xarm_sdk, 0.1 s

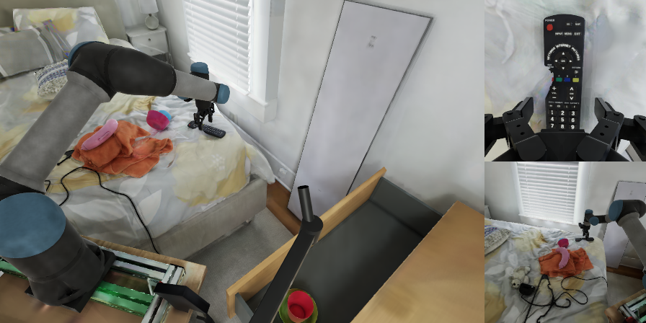R 833 -19 31, 0 0 -100, 97 -24 0, 75. Camera -171 -470 752, 72 19 -67, 25 -97 0
arm.set_servo_cartesian([832.8, -19.4, 31.2, -180.0, -0.2, 76.0])
arm.set_gripper_position(748)

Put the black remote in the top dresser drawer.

arm.set_servo_cartesian([831.7, -21.2, 11.7, -179.9, -0.2, 75.9])
arm.set_gripper_position(750)
